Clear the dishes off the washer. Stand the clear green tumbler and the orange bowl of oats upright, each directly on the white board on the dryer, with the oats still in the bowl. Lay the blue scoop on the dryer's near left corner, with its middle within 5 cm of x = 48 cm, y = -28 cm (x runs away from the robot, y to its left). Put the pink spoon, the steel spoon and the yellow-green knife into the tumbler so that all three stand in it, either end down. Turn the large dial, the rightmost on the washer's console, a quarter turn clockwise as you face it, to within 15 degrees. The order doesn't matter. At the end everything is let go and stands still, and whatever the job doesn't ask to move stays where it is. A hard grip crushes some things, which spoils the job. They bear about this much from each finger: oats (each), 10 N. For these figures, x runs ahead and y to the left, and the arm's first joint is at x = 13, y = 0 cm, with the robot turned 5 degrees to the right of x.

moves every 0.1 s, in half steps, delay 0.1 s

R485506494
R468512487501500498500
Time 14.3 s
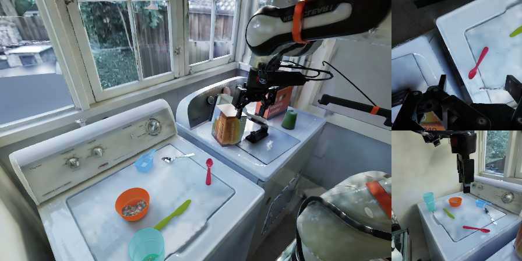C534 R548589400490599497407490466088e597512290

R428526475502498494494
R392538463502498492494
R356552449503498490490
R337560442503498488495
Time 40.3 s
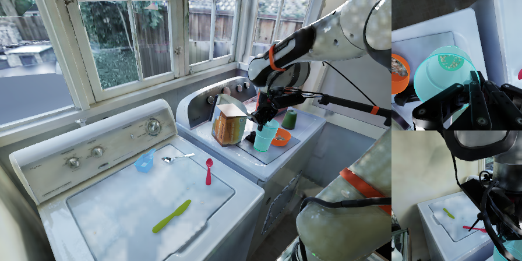C534 R575621435496600500411496455004e584508324

R530576560498498493496
R516566541502498494496
R508546531
R506532524
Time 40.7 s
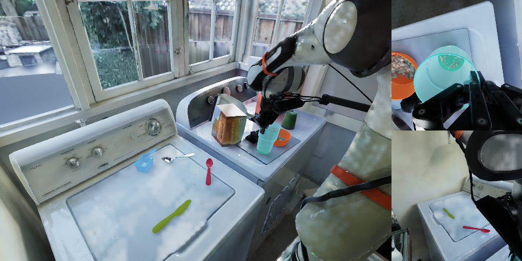C534 R578629440497600497411496454004e579510334

R505522522
R505520520
R505520520
R506522518
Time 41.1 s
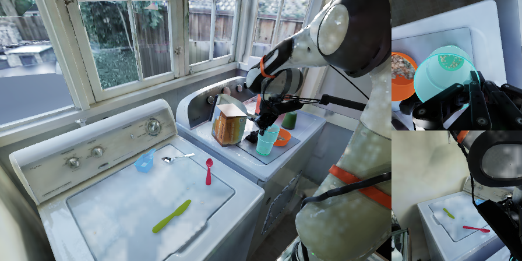C534 R578631440497600497411496454004e578511336

R506520518
R506518516
R506516516
R506514516
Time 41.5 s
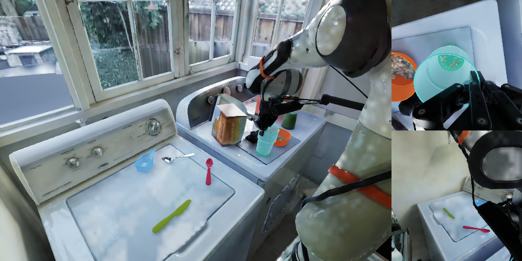C534 R578632441497600497411496454004e578511336

R506514516
R505514514
R502510509
R501510504
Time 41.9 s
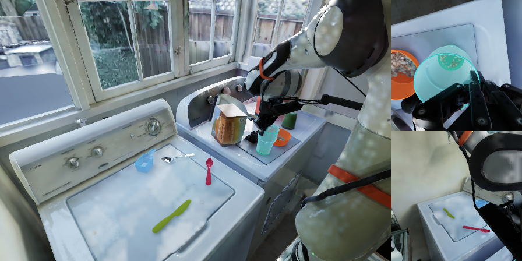C534 R579633442498600499411498454004e578511337

R501510502
R502510501
R502508501
R502508501
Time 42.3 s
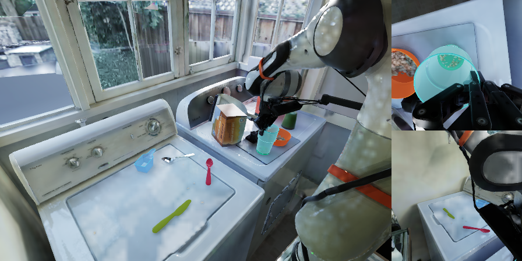C534 R579633443498600500411498454004e578511337

R502508501498500499533
R502508501498500499533
R502508501498500499532
R500500500500500500521
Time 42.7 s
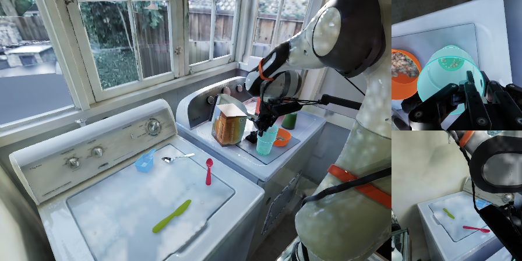C534 R579635442499600499411498454025e578512338

R496478501500500500511
R496456501
R488414499
R480378490498498501500
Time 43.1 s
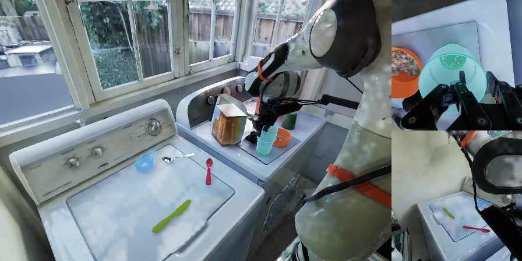C534 R579632445499600500411499454037e577511337

R427392480498474499500
R377424473498452499500
R335468466498428499500
R319500464497414497500
